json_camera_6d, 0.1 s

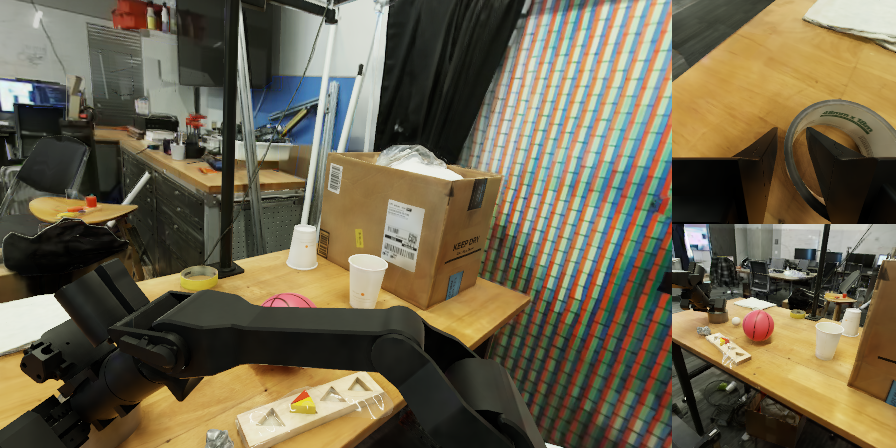R -315 227 414, -77 53 35, 25 -25 93, 26. Camera 412, 11 -95 -29
{"arm": {"position": [-0.315, 0.227, 0.414], "rotation": [-0.586, -0.808, -0.060, 0.253, -0.253, 0.934], "gripper": 0.026}}

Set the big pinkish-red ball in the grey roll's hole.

{"arm": {"position": [-0.308, 0.218, 0.410], "rotation": [-0.585, -0.809, -0.061, 0.253, -0.253, 0.934], "gripper": 0.027}}
